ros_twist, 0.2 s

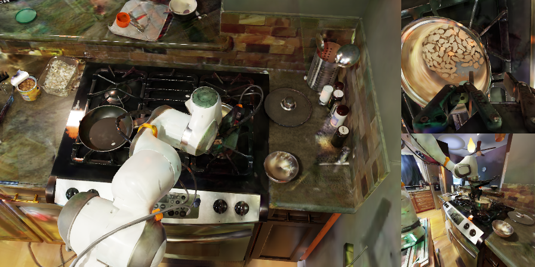R 522 -175 368, 19 -3 -98, -97 15 -20, 52. Camera -189 -244 1551, 53 8 -85, 13 -99 -1

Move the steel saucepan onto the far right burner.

twist: {linear: {x: 0.007, y: -0.002, z: -0.051}, angular: {x: 0.00, y: 0.00, z: 0.00}}
gripper: {position: 0.052}
